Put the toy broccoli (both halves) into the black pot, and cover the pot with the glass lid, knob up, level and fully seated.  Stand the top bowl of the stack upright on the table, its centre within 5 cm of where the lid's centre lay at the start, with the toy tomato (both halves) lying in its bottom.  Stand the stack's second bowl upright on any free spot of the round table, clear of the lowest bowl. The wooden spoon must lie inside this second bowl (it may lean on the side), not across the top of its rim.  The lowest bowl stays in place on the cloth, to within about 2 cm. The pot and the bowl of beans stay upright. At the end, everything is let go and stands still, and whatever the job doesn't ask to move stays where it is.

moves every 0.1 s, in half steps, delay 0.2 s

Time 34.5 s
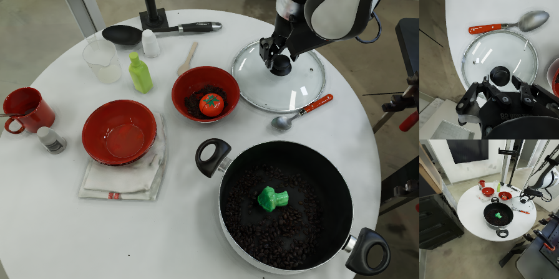C563 R546655385500600500408500461066e594494353

hold
hold
hold
R500500500500500500460
R502500499500500500460
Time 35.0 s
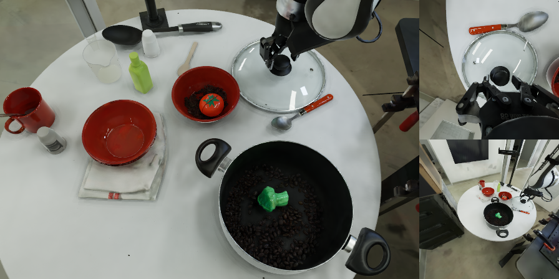C563 R546655385500600500408500461066e594493352

R500500500500500500460
R500500500500500500460
R500500500500500500460
R500500500500500500460
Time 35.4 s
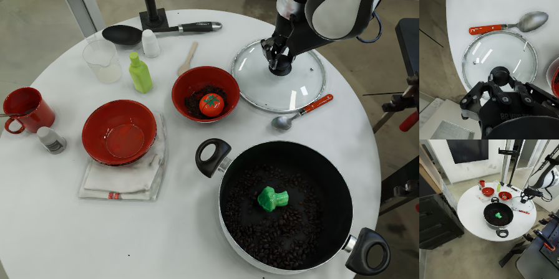C563 R546655385500600500408500461045e594493352

R500500500500500500460
hold
R501488502
R501476502
R504448502
R503420503
R503378503
